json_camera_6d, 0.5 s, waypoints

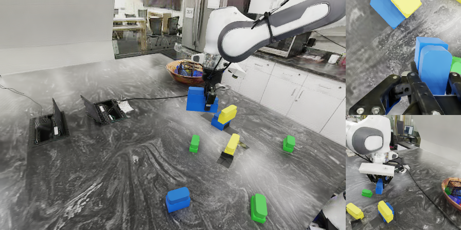R 143 -38 695, -3 84 55, -5 55 -84, 32. Camera 497, 4 -81 -58
{"arm": {"position": [0.143, -0.038, 0.695], "rotation": [0.998, 0.056, -0.029, -0.055, 0.547, -0.835], "gripper": 0.032}}

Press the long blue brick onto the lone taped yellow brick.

{"arm": {"position": [0.209, -0.014, 0.646], "rotation": [0.844, -0.280, 0.457, 0.535, 0.505, -0.678], "gripper": 0.000}}
